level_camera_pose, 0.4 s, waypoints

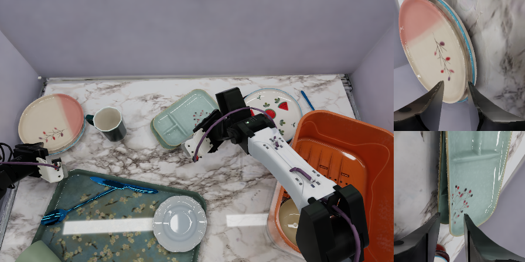R 29 696 370, -58 76 30, -52 -62 59, 31. L -468 720 300, 29 65 70, 1 73 -69, 32. Camera 772, 0 89 45, 100 0 0
R507674342442576530448438559031 L383680325529565570501573431032

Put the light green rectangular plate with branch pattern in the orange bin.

R505674344440573532450434556031 L383680325529565570501573431031
